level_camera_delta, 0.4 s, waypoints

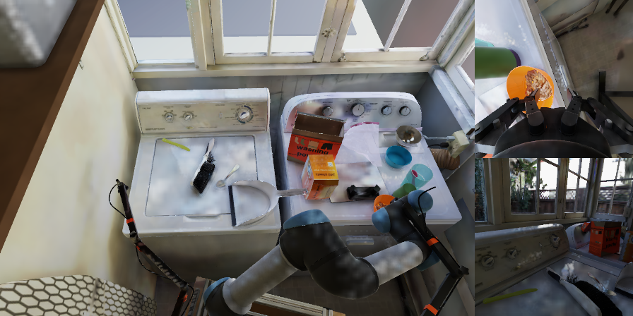R 622 1193 533, 6 97 22, -33 22 -92, 60. Camera 1242, -1 81 58, 100 1 0

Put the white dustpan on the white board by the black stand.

R487450488499483501499
